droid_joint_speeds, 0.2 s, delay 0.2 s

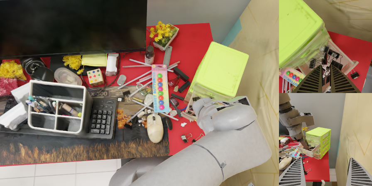R joints -143 4 9 -166 4 -25 6, 352 -267 250, 93 -2 -38, -1 -100 2, 119. L joints -26 -9 116 -58 -92 54 -3, 591 -145 135, 31 -17 -94, -91 -35 -24, 20. Camera 429 84 841, 32 -2 -95, -7 -100 0

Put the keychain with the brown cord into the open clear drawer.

[0.00, 0.00, 0.00, 0.00, 0.00, 0.00, 0.00, 0.01, -0.16, 0.13, -0.12, -0.23, -0.10, 0.13, 0.09, 0.82]
